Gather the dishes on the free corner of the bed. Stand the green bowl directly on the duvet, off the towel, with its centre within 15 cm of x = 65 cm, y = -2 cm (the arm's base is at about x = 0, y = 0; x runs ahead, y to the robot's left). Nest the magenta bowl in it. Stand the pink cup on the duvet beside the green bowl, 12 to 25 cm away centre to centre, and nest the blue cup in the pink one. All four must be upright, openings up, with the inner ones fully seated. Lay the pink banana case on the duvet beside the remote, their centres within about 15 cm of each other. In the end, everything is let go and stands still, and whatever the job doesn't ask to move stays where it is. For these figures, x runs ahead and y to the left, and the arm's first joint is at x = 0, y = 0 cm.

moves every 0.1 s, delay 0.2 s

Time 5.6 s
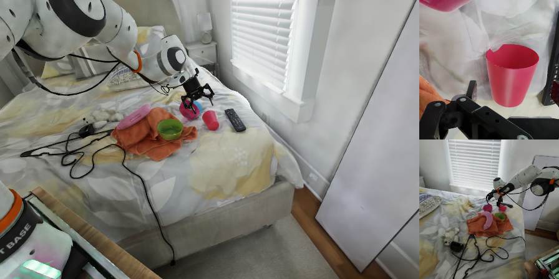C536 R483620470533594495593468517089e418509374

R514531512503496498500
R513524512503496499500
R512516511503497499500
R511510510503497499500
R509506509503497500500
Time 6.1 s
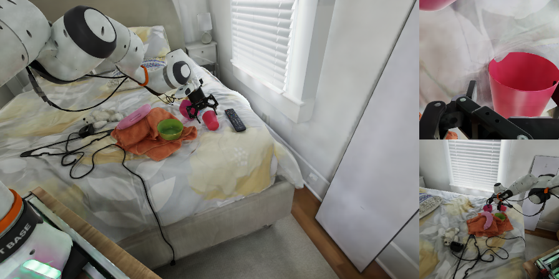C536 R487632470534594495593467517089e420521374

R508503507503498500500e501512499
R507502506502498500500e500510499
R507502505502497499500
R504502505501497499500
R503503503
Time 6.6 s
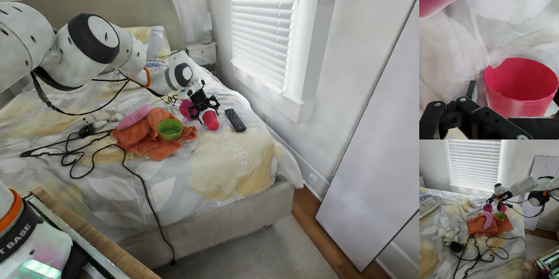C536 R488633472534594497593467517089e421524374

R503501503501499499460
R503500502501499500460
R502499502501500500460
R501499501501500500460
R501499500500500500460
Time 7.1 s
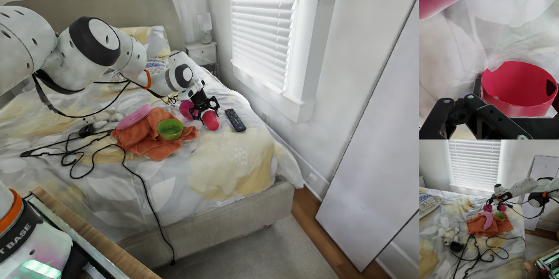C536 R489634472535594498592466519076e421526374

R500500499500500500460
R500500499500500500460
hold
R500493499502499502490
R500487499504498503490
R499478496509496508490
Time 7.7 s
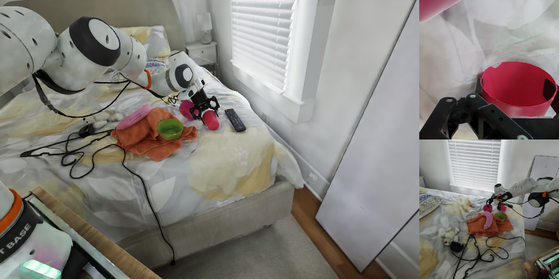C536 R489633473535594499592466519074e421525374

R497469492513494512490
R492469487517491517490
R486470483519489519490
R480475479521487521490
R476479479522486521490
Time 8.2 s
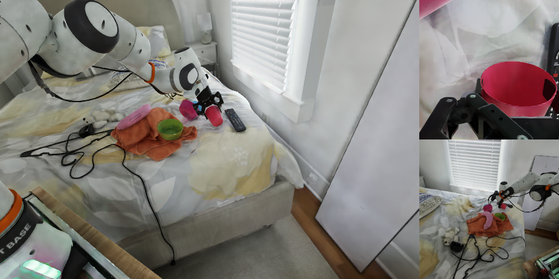C536 R494628476527595518593470520074e425515372

R474480480523485521490
R473479483524484520490
R474478486525484520490
R475478489526483519490
R476479493527483518490e563511440
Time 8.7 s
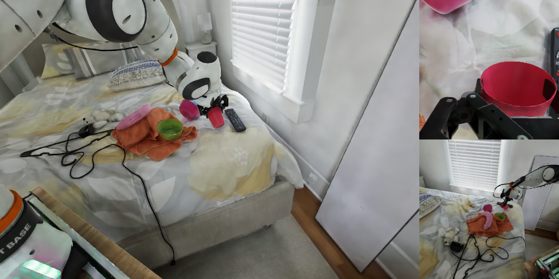C536 R493624470498588548595487528074e447502360

R476483497527484518490e554525444
R473487500527483519490
R472488503528483519490
R475487506529483520490
R479486508530484520490
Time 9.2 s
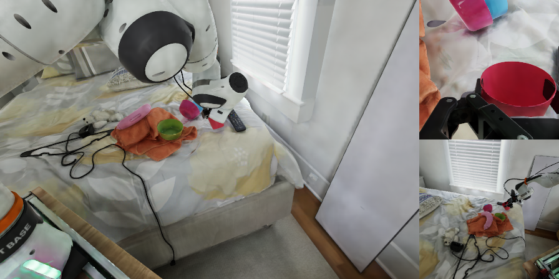C536 R492620464470565570591498542074e470508338

R483488510527486518490
R485492511524488515490
R485497512517490511490e492543509
R485501513512492507490e489533516
R485502514508494504490
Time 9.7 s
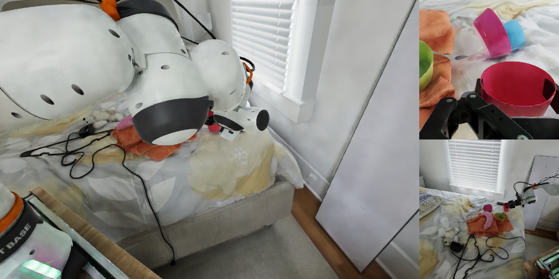C536 R489620461448533579584502554074e477526327

R484501514504494502490
R484502513502494500490
R484503511501495499490
R484503508500495499490e491499518
R484503507500495499490e492497516
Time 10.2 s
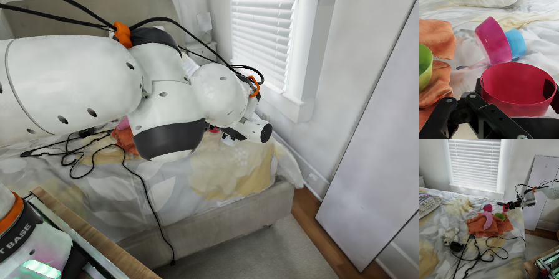C536 R489622462445523580583502556074e475534329

R483503506499495499490
R483503505498494498490
R483503505497494498490
R482503504497494498490
R482503504497494498490
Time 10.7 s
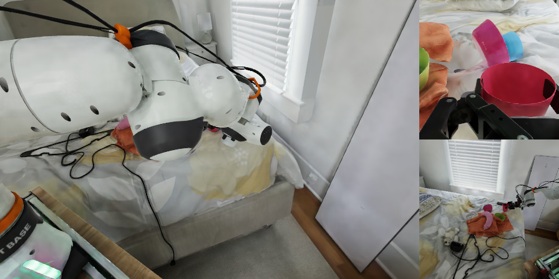C536 R490622463445520581583502555074e474535330

R483503504497494498490
R484503503498495499490
R485503502498495499490
R485503501498496499490
R486503501498496500490
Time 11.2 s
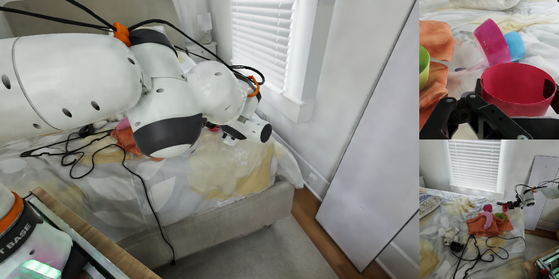C536 R489622464444521580582500557074e474535332

R487504500498496500490
R489504499498497500490
R492504498498498500490
R495504497
R496504497
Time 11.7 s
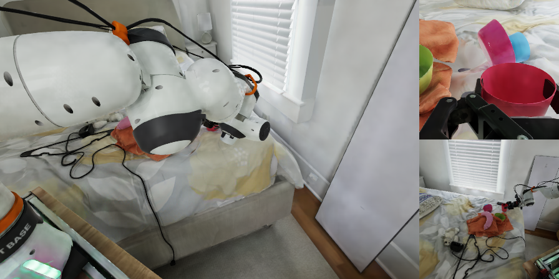C536 R487621465442522579581500559074e473534333

R496504497
R496504497
R496504497
R496504497
R496504497
R496504497
R496504497
R496504497
R496504497498499501516
R497504496498499501516
R497504496498499501516
R498499498499500501510
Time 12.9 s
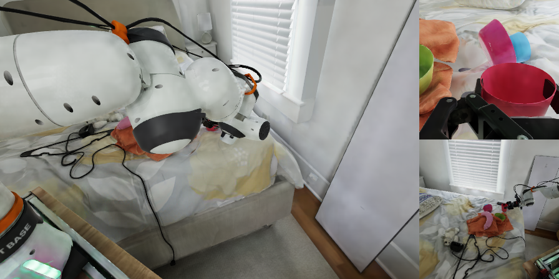C536 R486622465442523578580500559077e473534334

R503485501497501498500
R507477500494501495500
R508466497486501489500
R507458493479500484500e499411506
R499454489477497479500e490399510
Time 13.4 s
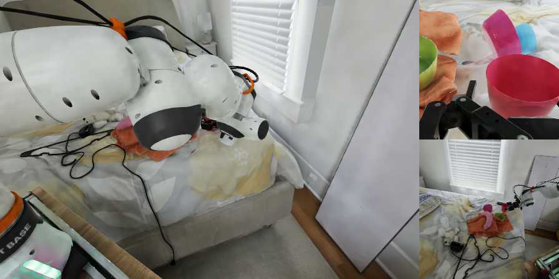C536 R485624464442528577580501560089e473530335

R491454485477494476500
R477457485481489474500
R466463483484485474500
R457468482488481474500
R452472482491478474500
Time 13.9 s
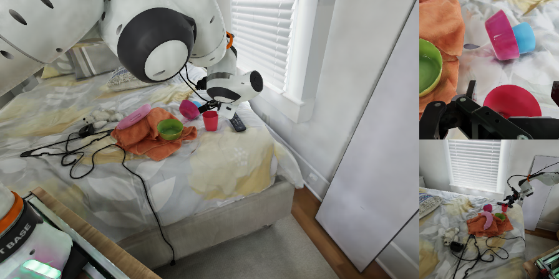C536 R484608465448557564575496566089e469504339

R450476483493476474500
R449478485495476474500
R449481486496475474500
R449484486496475473500
R450486487496474473500
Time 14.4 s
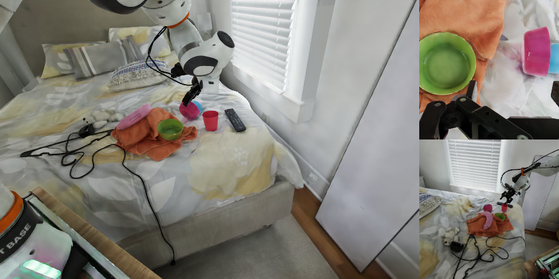C536 R466599463453578543549483585089e456484344

R451488487496474473500
R451488488496474474500
R451488489497474474500
R452488490497474475500
R452488491497474475500
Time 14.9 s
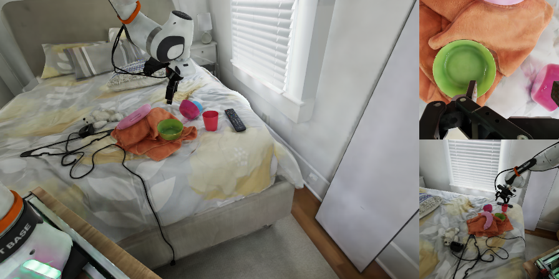C536 R446594461470592524511478597089e440472349

R452488491497474475500
R452488491498473475500
R451488491497473476500
R451489491497473476500
R452492491496474477500
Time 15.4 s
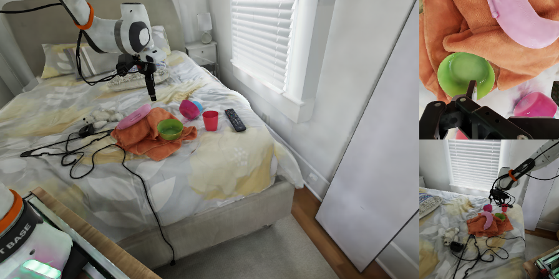C536 R427590461495599514472485595089e422465351

R453496490495475478500
R460500490495478481500
R466503491496481484500e469498501
R477504492497486488500e477500501
R485504493497490491500
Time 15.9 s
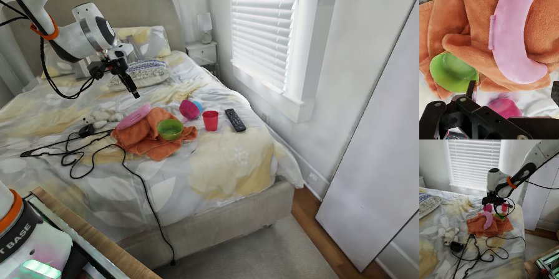C536 R408587460518597513442500582089e408462352

R493504493497494495500
R498503494498496497500
R501503495498497498500
R500503495498498499500
R498503495498498499500
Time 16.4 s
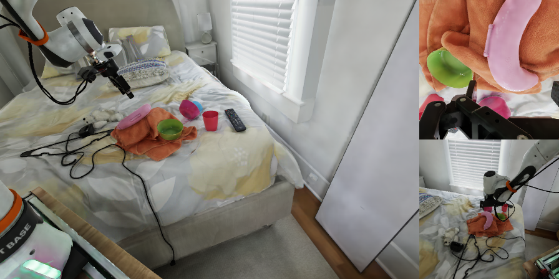C536 R404588460526596514436506576089e402462352

R497503494498498499500
R497503495
R497503496
R498502497
R499501498
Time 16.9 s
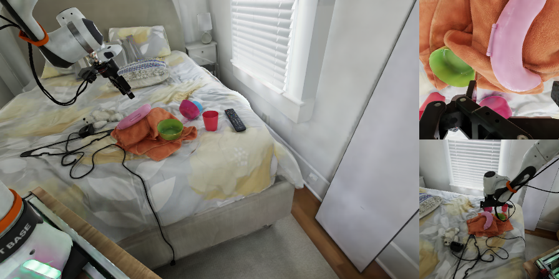C536 R404588459527595513435508576089e402462352

hold
hold
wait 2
R501506501
R502512501
R502525501
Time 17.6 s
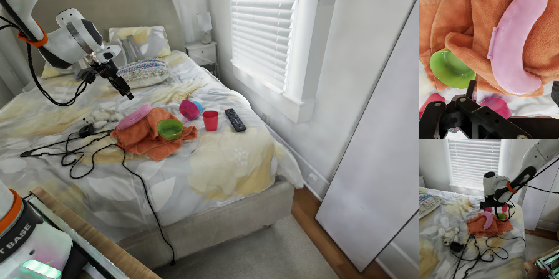C536 R403589459527596513435508575089e402462353

R502537503
R503546506
R504550510
R507547513503501501500
R508542516503501501500
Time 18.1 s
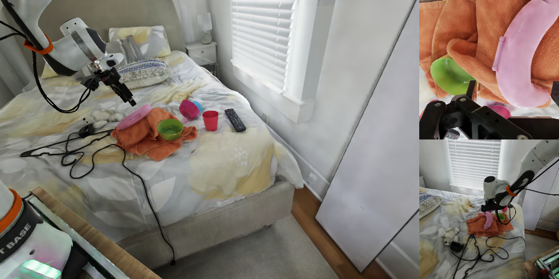C536 R404597456527596510434511574089e402466355

R507533518504501501500
R505526519504501501500
R503518518504501501500
R502513516504501501500
R501508515504501500500
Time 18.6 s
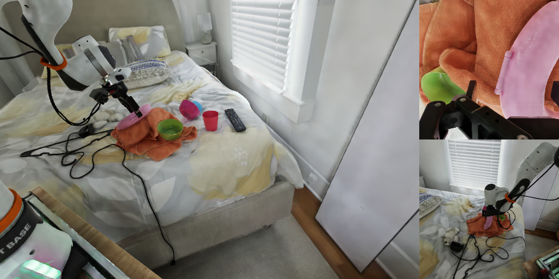C536 R407610456527596510434511574089e403472361

R501506514504501500500
R500505513504501500500
R500505513504501500500
R500504512503501501460
R500504512503501501460
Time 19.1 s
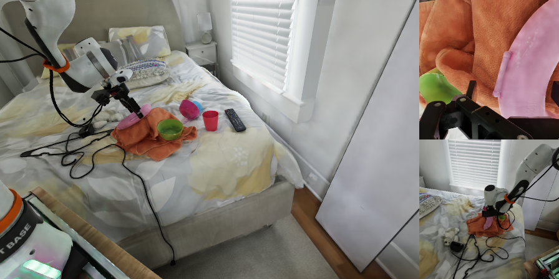C536 R407611457527596510434511574089e403474362

R500504510503501500460
R499504507502501500460
R499502504501500500460
R498500502500500500460
R500499500500500500460
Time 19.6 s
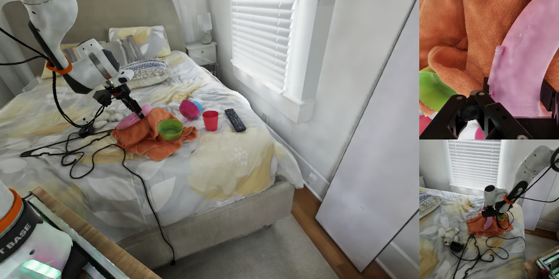C536 R408613460526596513434508575056e403475363

R500499500500500500460
R500499499500500500460
R501492499500500500460
R502485499
R512476495500501501490
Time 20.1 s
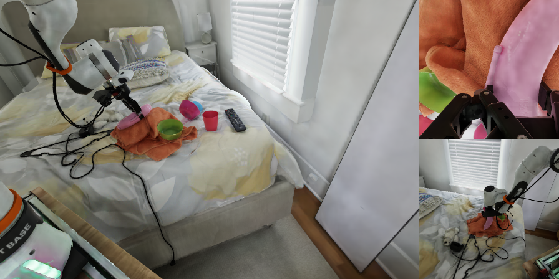C536 R407613460526596513434508575051e403476363

R522467491501503502490
R540467483501505504490
R555470473501507506490
R565478465501508509490
R569485461501508510490
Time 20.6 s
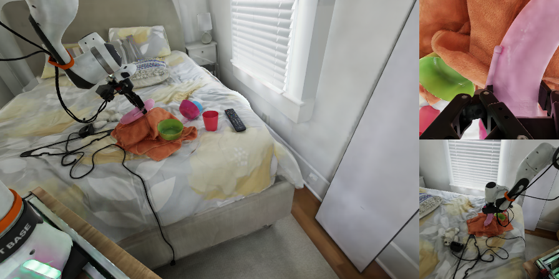C536 R414606462527595515437505578051e406473361

R570491460502508511490
R567494460502508511490
R564496462503508511490
R562497463503508512490
R561497466504508511490
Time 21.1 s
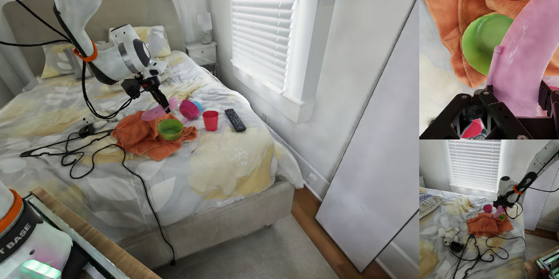C536 R445604453520597515447498585051e420468355

R561498468504508511490
R562501473504508511490
R562506478504508511490
R563512485504507510490e541517487
R565516493504506509490e542525492
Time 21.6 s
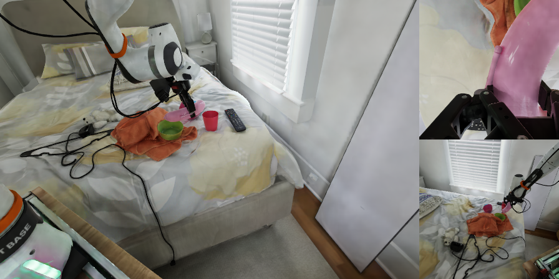C536 R473605442512598517460489591051e436468348

R566519499504506509490
R567521501504506509490
R568521501504506510490
R569521501504506510490
R565523503504505510490
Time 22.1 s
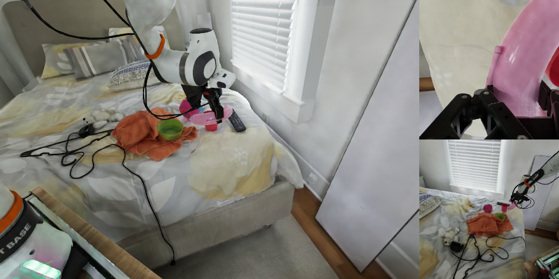C536 R501611436507598520471483594051e450477344

R560525506504505510490
R547531509504503509490
R537535513503502507490
R522535514503500506490
R513533515503499505490
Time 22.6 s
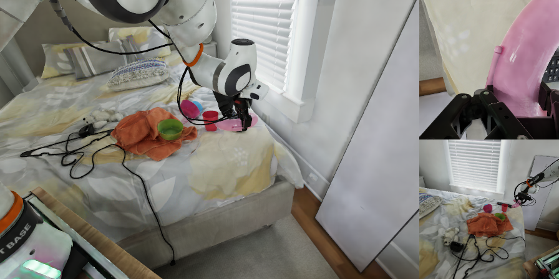C536 R525621433502598522480479596051e463493342

R505524513503499505490
R502516511502499504490
R500507509502499504490
R499501508501499504490
R498497507501498504490
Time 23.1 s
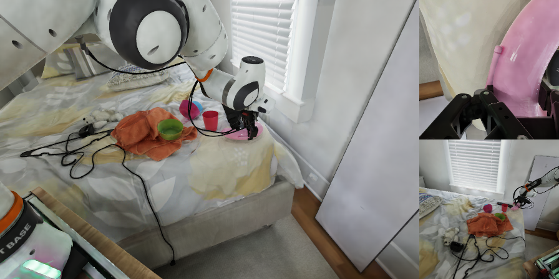C536 R530633435501597523482477596051e466507344

R496497506501498503490
R496497505501498503490
R495497504501498503490
R495497504501499503490
R496497504501499503490
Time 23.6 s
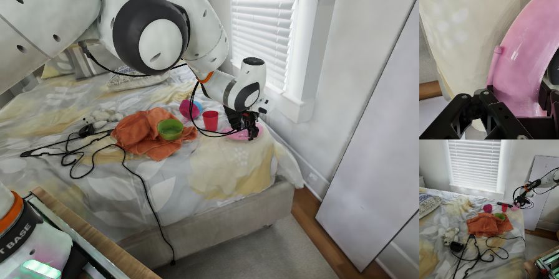C536 R531634436501597523482477596051e466509345

R496497503501499503490
R497497503
R499497501
hold
hold
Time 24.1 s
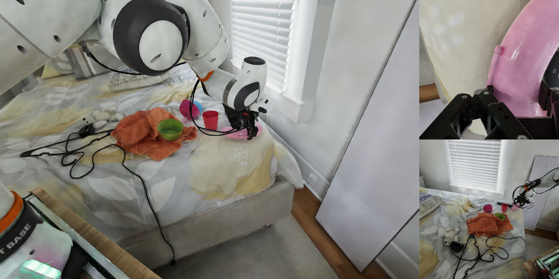C536 R529633437498597524481476595051e466509345

hold
hold
R500500499500500501515
R500499499500500501515
R500499500500500500515
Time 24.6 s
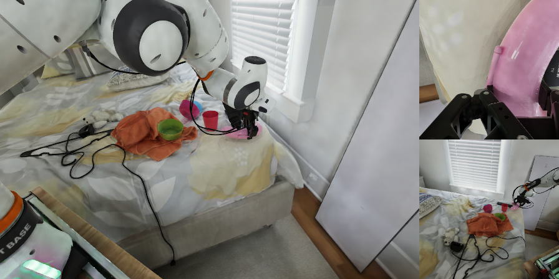C536 R530633437498597524481476595051e466509345

R500499500500500500509
R500493498
R500486496
R497472492500498499500
R493460487500495498500
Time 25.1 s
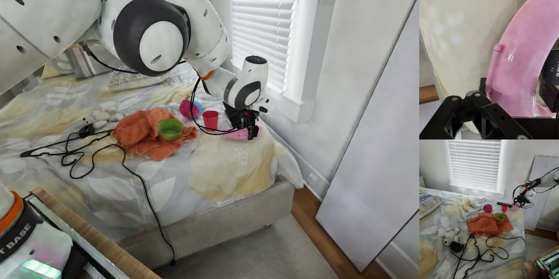C536 R530633437497597525481475595066e467508344

R480454482500489497500
R468452478499483495500
R454456475500476493500
R446460473500471490500
R442466472500467488500
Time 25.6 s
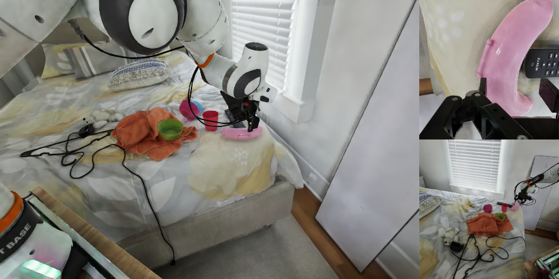C536 R527621437496596527470473592066e466498341

R441471471500466487500
R443477474501465487500
R445482477501465487500
R449488481502465487494
R451491485502465487494
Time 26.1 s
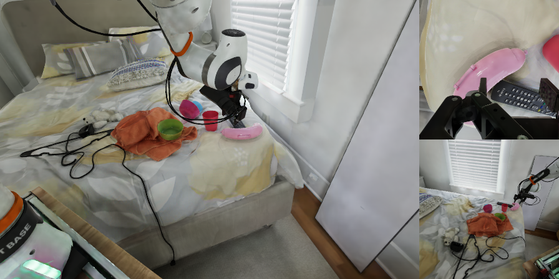C536 R509610434496596527434477571066e463482334

R453494487502464487492
R453494489503464487500
R454494490503464487495
R454494491504464487500e486480495
R455494491504465487495e486480496
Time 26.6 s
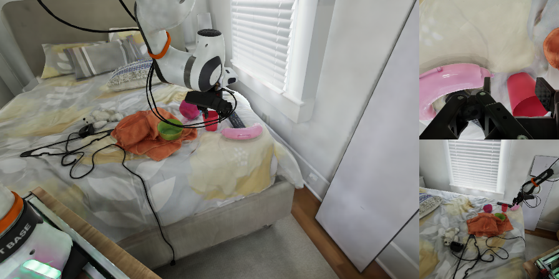C536 R492608433495596528407486534058e460476331

R455493491503465487500
R454493492503464486495
R453493493503464487500
R453493494504464487495
R453493494504464487500
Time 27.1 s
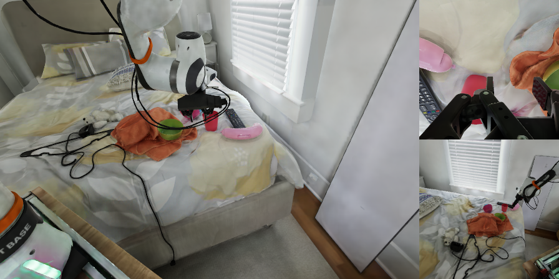C536 R477608434495595530401498490051e458473331

R453494494504464487495
R452494493504464488500
R452494494504464488495
R452494494504464488500
R452498493504465488500
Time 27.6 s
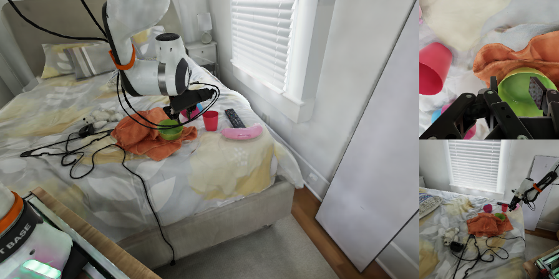C536 R461607435494595530416511447044e456471332

R451502493504466489500
R455506492504471491500
R461508492503475492500
R471507491503481494500
R478506492503486496500
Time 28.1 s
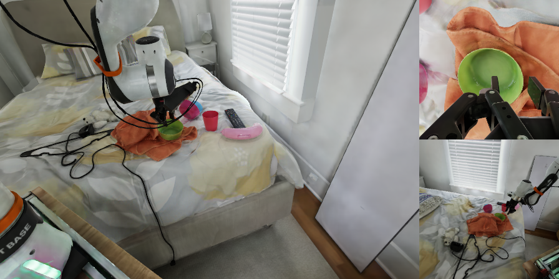C536 R445609436493595530445521419041e453470335

R485503492503491497500
R489501492503494499500
R491500493503496500500
R492499493503497500500
R492499493503498500500
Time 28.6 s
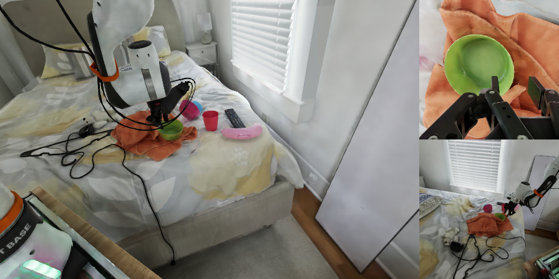C536 R440611435493595530458524413041e451471338

R492499493503498500500
R492499493
R494497495
R497496497
R500495499
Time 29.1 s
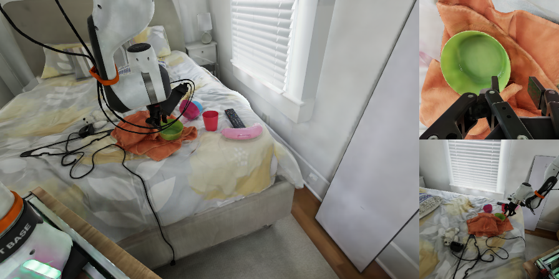C536 R439612434492594532460526412041e451471338

R501496500
R501498500
hold
R501502500
R500503500
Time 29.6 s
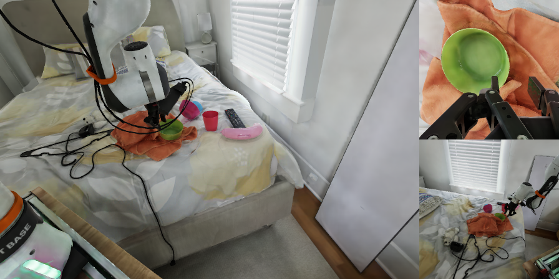C536 R438610434493594532459527413041e449469338

R500502500
R499502501
R499502501
R499502501
R500502501
R500502501
R499508503
R498515504
R497527509
R496535515
R496539519
R496539521
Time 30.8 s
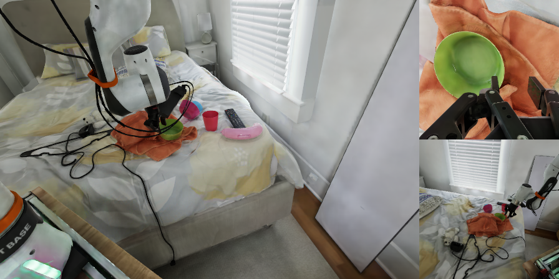C536 R438614432493595531460526412041e448471341

R498533520
R500526518
R502518516
R503511513
R503506511
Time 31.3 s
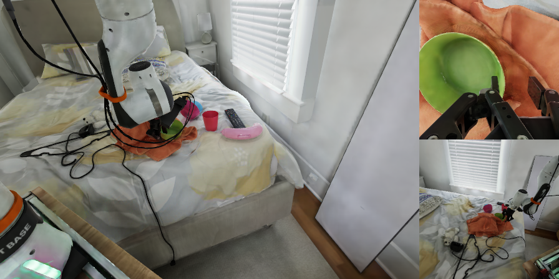C536 R436626436493595530460525412041e447479350

R502503510
R502502509
R502502509
R502502509502500501481
R502502508501500501481
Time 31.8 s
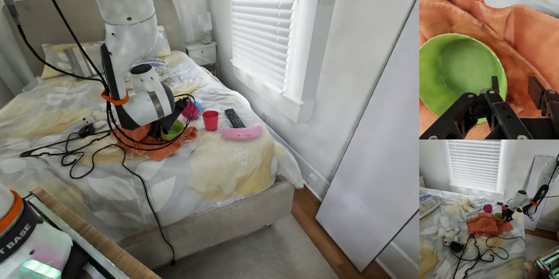C536 R436628437493595530460525412041e447481351

R502501507501500500462
R502500506501500500471
R501500505501500500480
R500500504501500501489
R498501502500500501494
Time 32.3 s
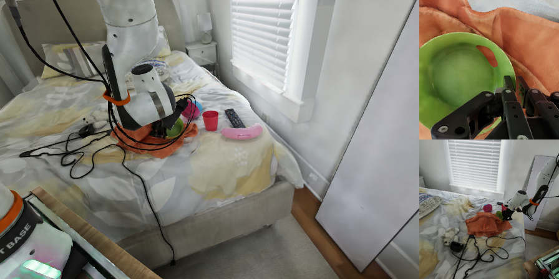C536 R437628438493595531460526412009e447482352

R497501501500500501495
R497502501500500501495
R497502501
R497502501
R497502501
R497502500
R497502500
R497502500
R497502500
R497502500
R498496499
R499490498
R507478492499504500495
R514468486498507498495
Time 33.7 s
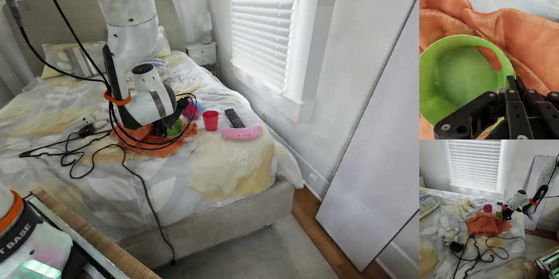C536 R437627439493595532459527413005e447482351

R527464474495512496496
R538463460493516494500
R548469448491518493500
R555474441491519493500
R558483438491518493498
